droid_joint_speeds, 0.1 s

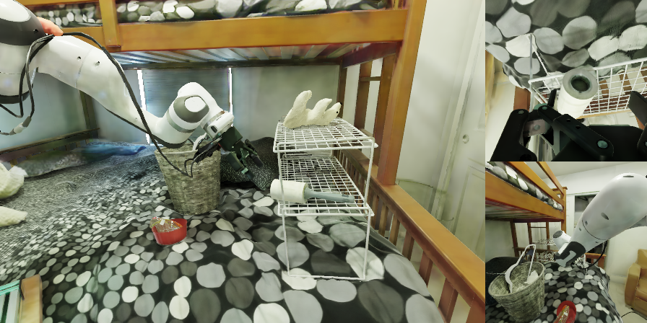R joints 71 53 -64 -104 8 145 79, 709 97 237, 40 -53 -75, 85 51 9, 88. Camera 219 -481 510, 57 77 -30, 80 -60 -1

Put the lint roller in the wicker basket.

[-0.09, 0.10, 0.03, 0.07, 0.02, -0.06, 0.10, 0.00]
